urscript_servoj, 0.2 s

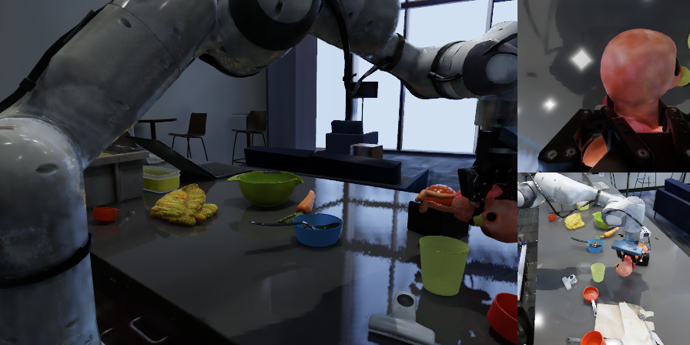R joints -19 45 -12 -65 11 109 -80, 677 -339 108, 0 2 -100, -74 67 1, 44. Camera -112 -449 336, 73 66 -20, 67 -74 -2
servoj([-0.3380, 0.7792, -0.2094, -1.1396, 0.1890, 1.9089, -1.3986])
rq_move(121)

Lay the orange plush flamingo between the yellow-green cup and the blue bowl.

servoj([-0.3049, 0.6458, -0.2282, -1.2672, 0.1580, 1.9072, -1.3763])
rq_move(239)
